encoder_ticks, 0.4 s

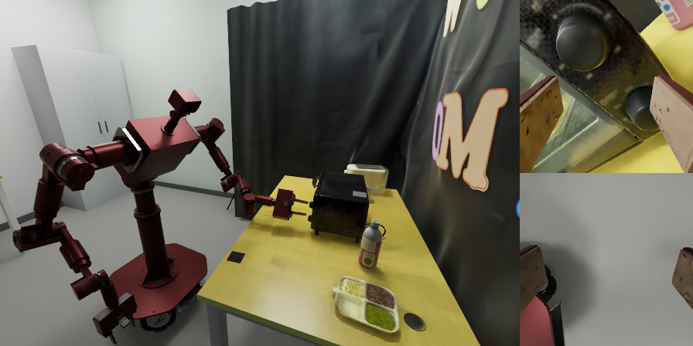R joints 117 -75 -87 -77 18 53 -9, 321 -412 -319, 12 -1 -99, 2 -100 1, 74. L joints 2 97 -29 -48 59 59 -58, 887 215 114, 98 19 -5, 10 -72 -69, 52. Base. Camera 1143 -726 641, -44 83 -34, 88 47 0
3383,1193,1058,1178,2253,2647,1948,74,2068,3147,1723,1498,2719,2718,1392,52,0,0,2048

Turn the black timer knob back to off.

3383,1193,1058,1178,2253,2647,1948,74,2026,3228,1734,1689,2676,2720,1382,45,0,0,2048
